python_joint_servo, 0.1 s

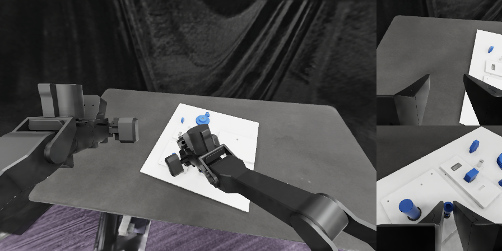R joints 37 117 73 3 0 0, 431 73 53, 60 45 -66, 60 -80 0, 9. L joints 5 81 63 -24 0 0, 408 283 194, 75 6 -66, 8 -100 0, 43. Camera 131 31 555, 63 7 -77, 10 -99 -1
right.servo_j([0.638, 2.046, 1.272, 0.053, 0.001, 0.001])
right.gripper.move(0.009)
left.servo_j([0.083, 1.409, 1.106, -0.418, 0.005, 0.005])
left.gripper.move(0.043)

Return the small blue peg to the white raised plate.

right.servo_j([0.631, 2.018, 1.290, 0.006, -0.006, -0.003])
right.gripper.move(0.000)
